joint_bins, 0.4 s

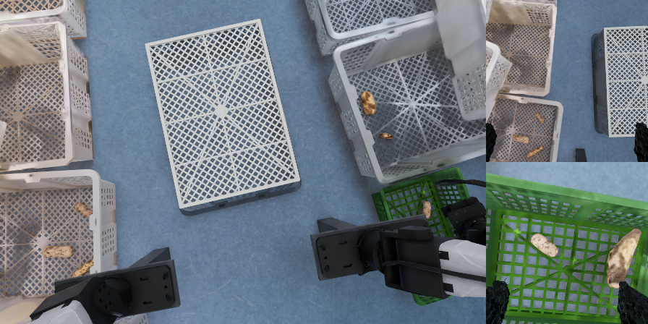R joints -95 124 23 33 -2 -20, -23 -498 169, -1 -37 -93, -97 -24 11, 74. L joints 13 76 99 -85 5 11, 267 280 615, 46 2 -89, 1 -100 -2, 94. Camera 143 -17 862, 9 -2 -100, -17 -98 1

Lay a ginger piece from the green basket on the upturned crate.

104 181 139 168 132 130 202 128 128 128 128 128 128 255
